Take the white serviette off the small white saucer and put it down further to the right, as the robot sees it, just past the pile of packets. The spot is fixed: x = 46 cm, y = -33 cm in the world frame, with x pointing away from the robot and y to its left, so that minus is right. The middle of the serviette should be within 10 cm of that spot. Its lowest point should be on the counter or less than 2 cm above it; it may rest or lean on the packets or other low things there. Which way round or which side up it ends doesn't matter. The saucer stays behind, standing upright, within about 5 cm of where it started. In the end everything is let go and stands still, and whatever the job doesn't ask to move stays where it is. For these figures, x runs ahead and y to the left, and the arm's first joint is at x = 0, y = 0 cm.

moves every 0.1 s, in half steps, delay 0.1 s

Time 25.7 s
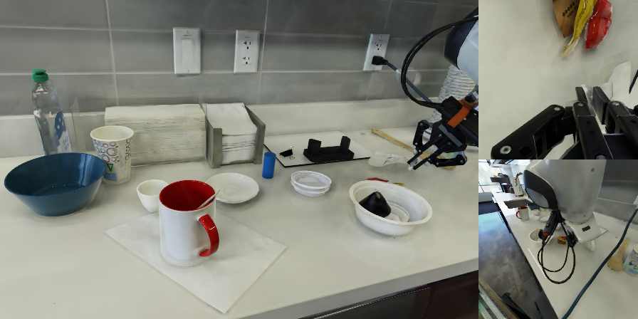C527 R612591427464588530437453562011e623454327

R565540442504502494490
R557522449504502494490
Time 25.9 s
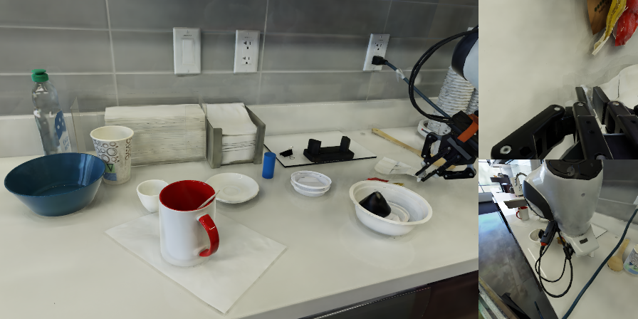C527 R617596424464588530437453562011e623454329

R538510462
R524504471
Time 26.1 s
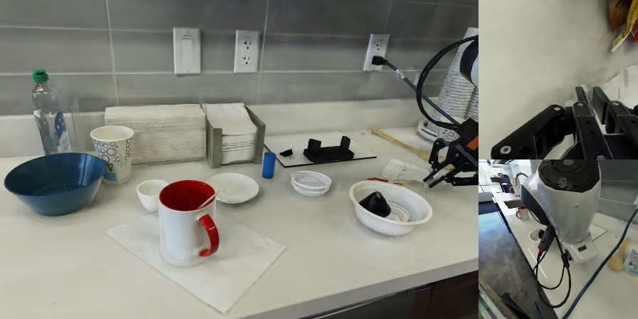C527 R620598421465589530436454561011e624455330

R515500476
R512498479
